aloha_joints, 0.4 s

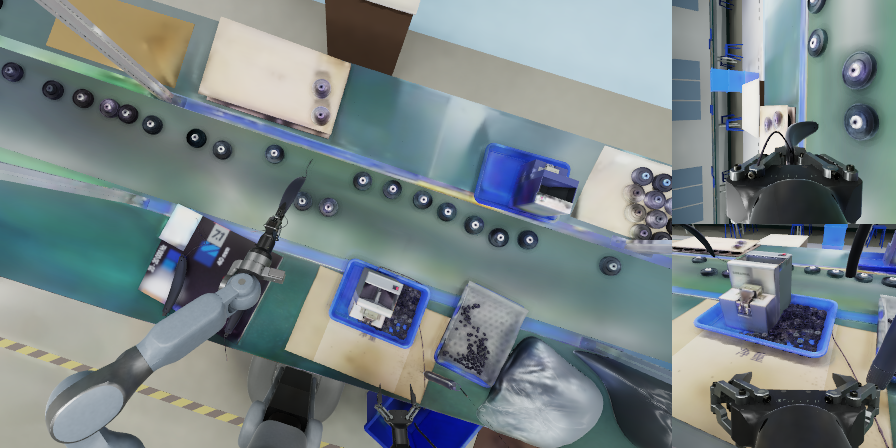R joints -117 72 69 135 25 -29 -31, 301 -326 97, 78 23 -58, 27 -96 -1, 103. L joints -52 -59 113 -85 -51 27 -18, 770 217 196, 90 -2 -44, -44 0 -90, 10. Camera 725 27 1082, 5 1 -100, 30 -95 0
[-0.904, -1.022, 1.980, -1.492, -0.888, 0.468, -0.317, 0.10, -2.038, 1.249, 1.211, 2.365, 0.438, -0.511, -0.539, 1.00]

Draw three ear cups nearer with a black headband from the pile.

[-0.805, -1.042, 2.028, -1.047, -0.815, 0.152, -0.111, 0.00, -2.038, 1.249, 1.211, 2.365, 0.438, -0.511, -0.539, 1.00]
